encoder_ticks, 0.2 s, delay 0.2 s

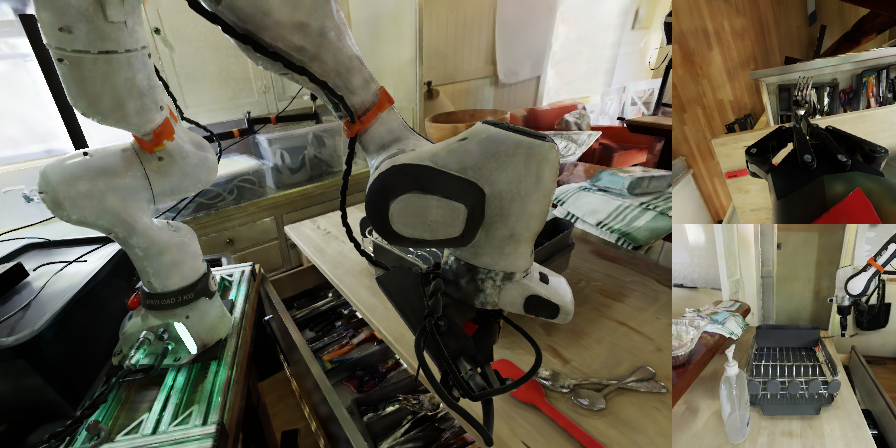R joints -54 18 23 -131 -18 140 -28, 418 -262 84, -16 0 -99, -18 98 3, 8. Camera 274 -554 494, 6 90 -43, 99 -12 -11
1432,2252,2309,557,1840,3636,1731,8

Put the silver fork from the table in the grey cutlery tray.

1408,2173,2262,395,1778,3714,1694,0
